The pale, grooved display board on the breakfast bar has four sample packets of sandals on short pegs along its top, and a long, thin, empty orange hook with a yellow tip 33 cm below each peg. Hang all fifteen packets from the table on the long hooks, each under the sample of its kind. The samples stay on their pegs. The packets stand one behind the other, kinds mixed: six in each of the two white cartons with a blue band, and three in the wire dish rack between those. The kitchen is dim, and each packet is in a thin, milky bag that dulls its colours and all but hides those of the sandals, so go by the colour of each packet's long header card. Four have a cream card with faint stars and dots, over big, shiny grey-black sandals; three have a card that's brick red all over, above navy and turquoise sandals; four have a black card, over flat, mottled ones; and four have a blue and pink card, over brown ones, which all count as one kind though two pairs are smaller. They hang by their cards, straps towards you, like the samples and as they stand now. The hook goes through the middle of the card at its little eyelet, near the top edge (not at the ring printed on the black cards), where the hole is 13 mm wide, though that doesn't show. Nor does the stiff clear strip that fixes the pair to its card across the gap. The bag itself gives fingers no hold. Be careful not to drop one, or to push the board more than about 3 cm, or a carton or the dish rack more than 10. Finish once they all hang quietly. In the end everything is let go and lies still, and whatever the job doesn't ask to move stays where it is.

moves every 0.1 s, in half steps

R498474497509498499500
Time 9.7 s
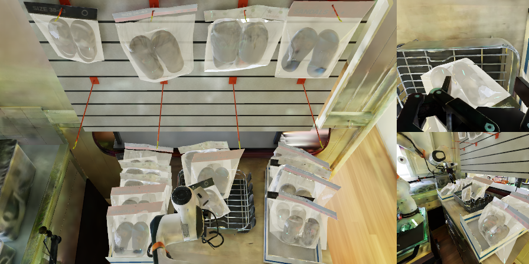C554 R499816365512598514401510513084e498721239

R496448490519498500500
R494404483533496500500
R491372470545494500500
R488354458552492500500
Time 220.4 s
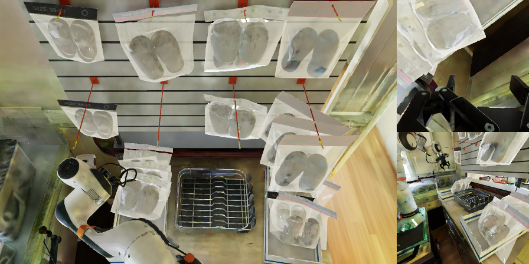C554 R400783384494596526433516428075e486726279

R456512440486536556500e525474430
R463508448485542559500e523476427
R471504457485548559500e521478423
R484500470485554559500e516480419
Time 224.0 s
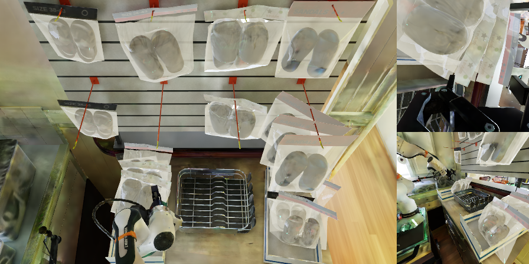C554 R457806389479562576483422560075e477724242

R498502504
R498502504
R498504504
R499504503
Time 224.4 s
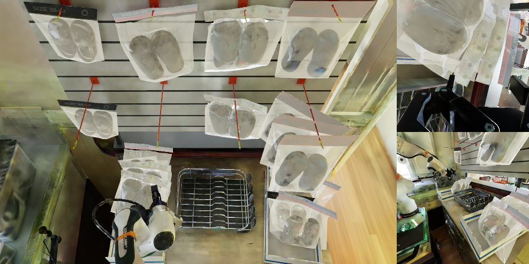C554 R457806389479562576483422560075e477724242

R499504503
R499504503
R499502503
R498500504
R499498503
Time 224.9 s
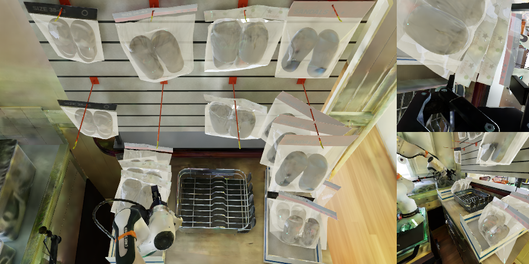C554 R457807389479563575483422560075e477724243

R499498503
R499496503
R499496503
R500502500499500503500e498500501
R504518495495500508500e492502498
R510538489492502514500e482506497
R514560482490502525500e468512494
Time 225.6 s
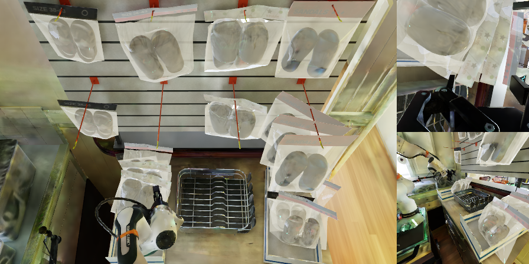C554 R458810389477564574487423563075e477724244

R517574478490500532500e454518491
R518570479496500535500e440526488
R520556487504502537500e428532486
R522536498514506538500e419538487
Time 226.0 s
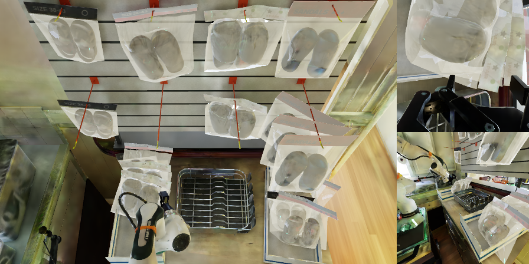C554 R460821387466561571505425566075e472726246

R529518508524508535500e415542489
R537500517531510530500e416544494
R540488522533510522500e420544496
R540480522531508516500e430540497
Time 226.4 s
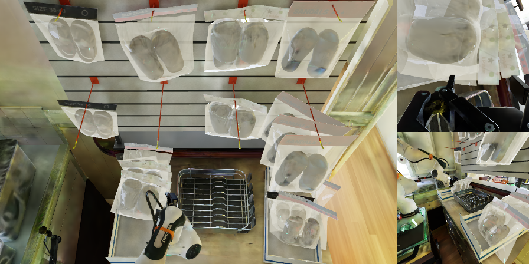C554 R465823390460546579523421557075e464729248

R530480514526506507500e442534494
R519484507518504503500e456528490
R507488500513502499500
R501490497511500498500
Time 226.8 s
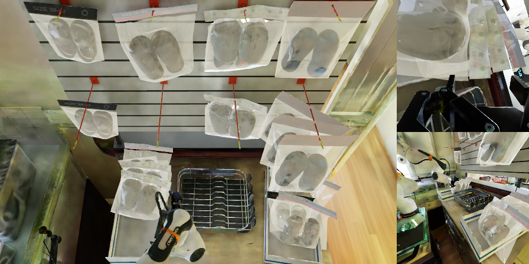C554 R468822392460540583527419552075e461731249

R498490497510500496500
R501492497508500497500
R501492497508500497500
R501494497506500499500
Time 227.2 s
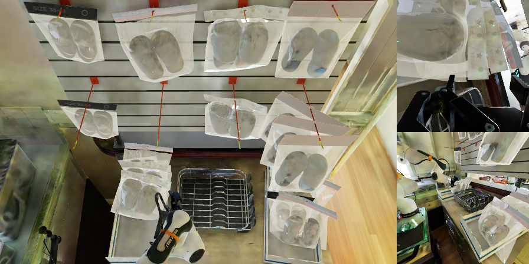C554 R468821392461538584527418550075e459732248

R501498497
R502498499
hold
hold
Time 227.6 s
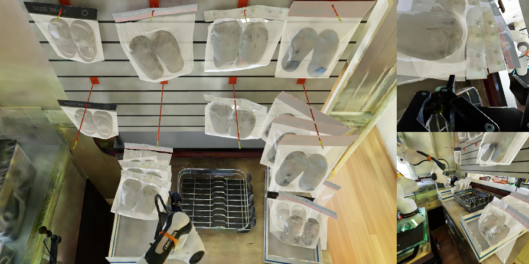C554 R468821392461537584526417549075e457734247

hold
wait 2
R493510519497498502500
R488518538495498503500
R483526563490498504500
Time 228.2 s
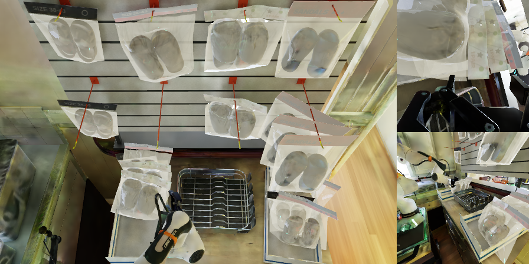C554 R468823393461538584525417550075e457734250

R478530585489498505500
R482522577490500506500
R479518577492500505500
R480514569492500503500
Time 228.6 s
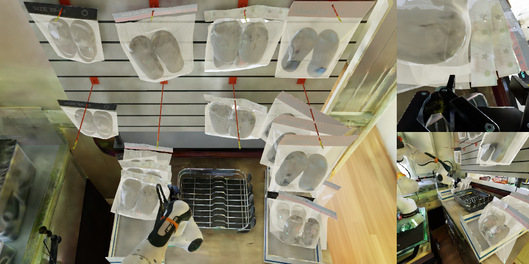C554 R465828403459540582528420553075e458733262

R478512559494498499500
R478508552
R478506544
R481504538
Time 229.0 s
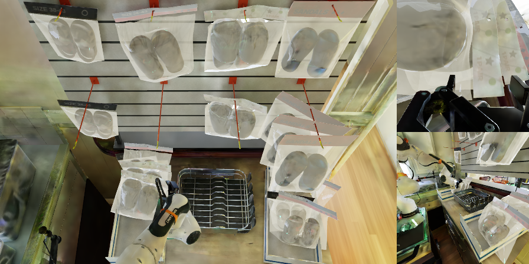C554 R462831410458541581528421554075e459735270

R485500536
R490498530
R492496529
R492496529
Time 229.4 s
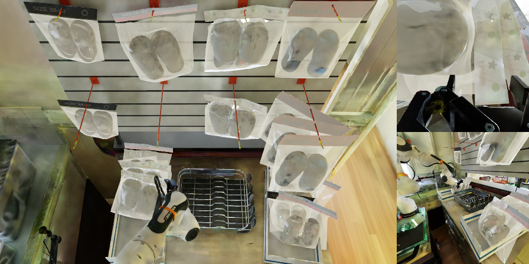C554 R461833412457541581528421555075e458736273

R492496529
R490498530
R493494526
R495492522
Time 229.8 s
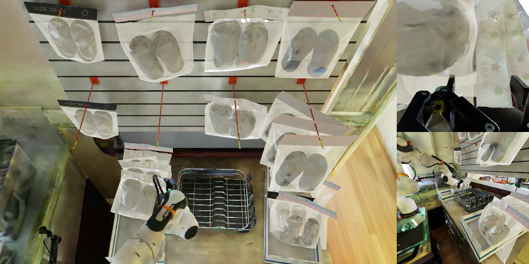C554 R460834414457542580526421555075e457737275

R496488519
R497488518
R496486517
R496486517
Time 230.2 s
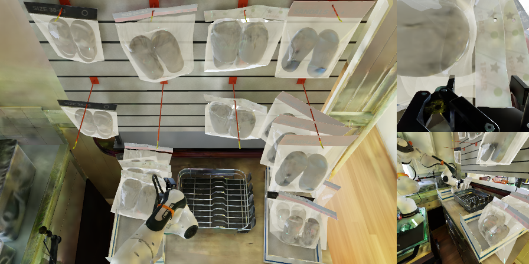C554 R460833415458542580526421555075e456738275

R497488514
R498494508
R499498503
hold
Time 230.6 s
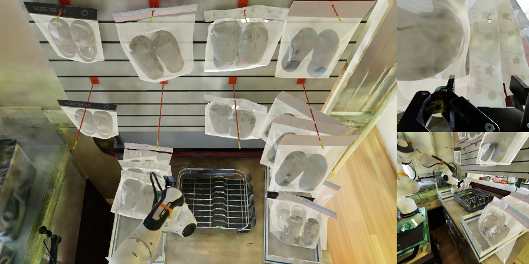C554 R459832417459542581527421555075e455738275

hold
hold
hold
hold
R499500498498500501460
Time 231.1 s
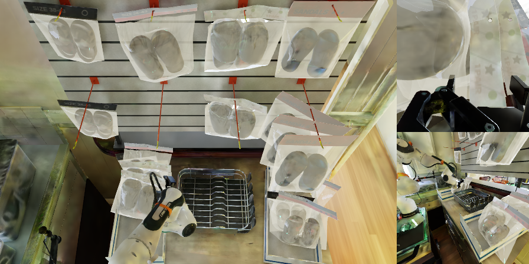C554 R459832417459542581527421555073e455739275

R499500498498500501460
R499500498500500500460
R499500498500500500460
R499500498500500500460
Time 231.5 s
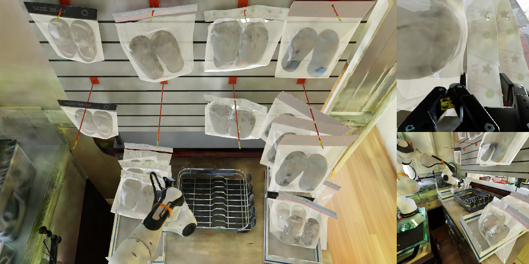C554 R460832417460542581527421554047e455739275

R495504496498498501460
R495504496498498501460
R495504496498498501460
R495504496
R495504496
R495504496
R495504496
R495504496
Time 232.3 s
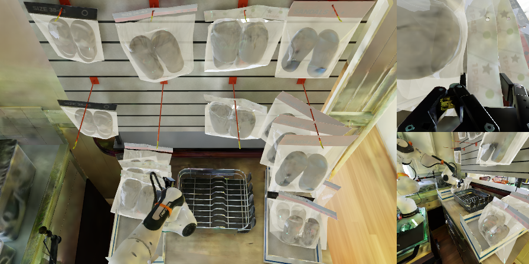C554 R460832417460542581527421555047e455739275

R495502496
R497502495
R498502497
R498502497
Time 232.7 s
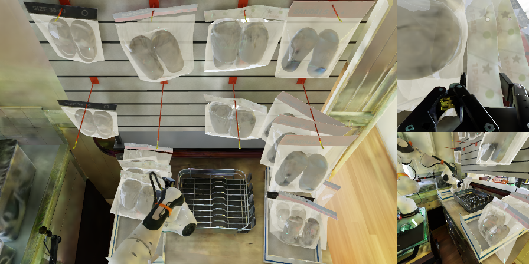C554 R459832417459542581527421555047e455738275

hold
hold
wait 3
R501484497
R502468496
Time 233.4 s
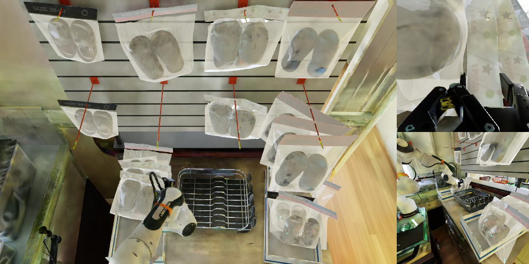C554 R459832416459543580527421556047e456738274

R503440489504498500490
R505416485507498500490
R508396471518494498490
R512384462529488498490
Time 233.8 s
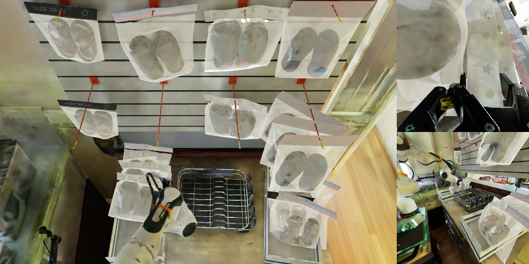C554 R457824412456542580523419555047e460734269

R513384449538482497490
R511388439545474496490
R513388433549472495490
R513386433551472494490
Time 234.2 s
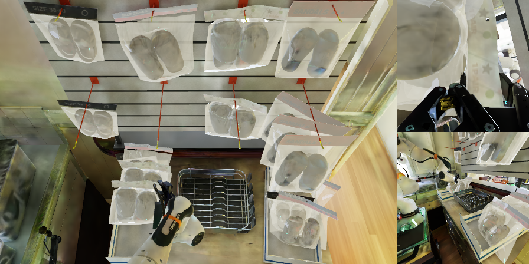C554 R457813402445529579515411543047e464729258

R513378433553472490490
R510370433555472489490
R507360432556472488490
R507356432555474489490
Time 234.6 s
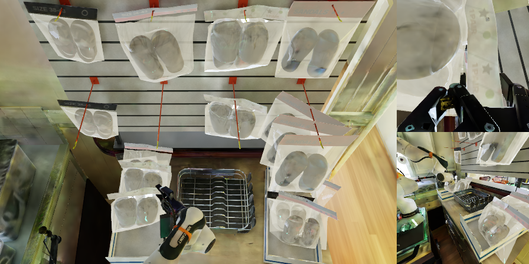C554 R457801392433515573507403525047e463730249

R506346442550474490490
R504338450547476492490
R502326466539476494490
R502358480530484495490
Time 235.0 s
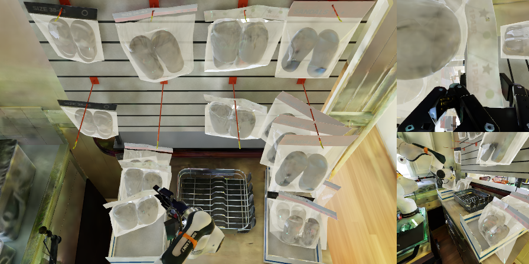C554 R457786385424506564501401510047e461732244

R501352490527484497490
R500334500519484500490
R503354505515488502490
R509338511514488503490
